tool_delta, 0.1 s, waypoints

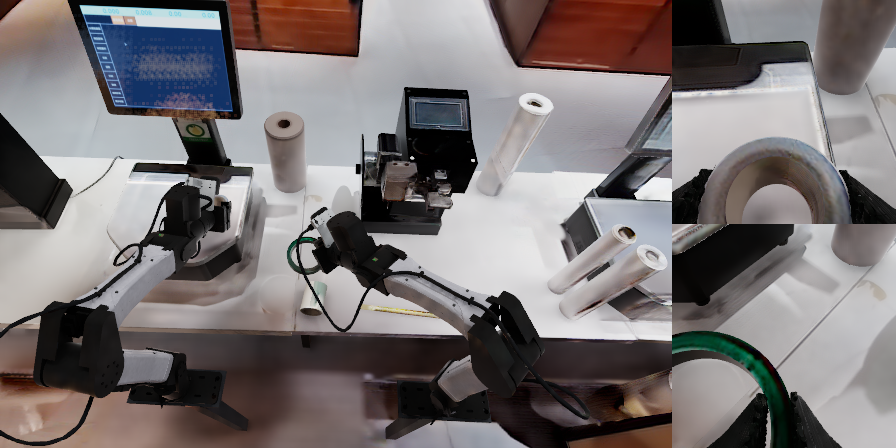R -20 784 464, -50 64 59, 76 -1 65, 14. L -280 778 570, 11 53 84, 99 0 -13, 60. Camera 1000, 2 83 55, 100 -3 0

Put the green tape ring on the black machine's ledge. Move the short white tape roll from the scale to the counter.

R521536439494500506487 L507526509501502499480
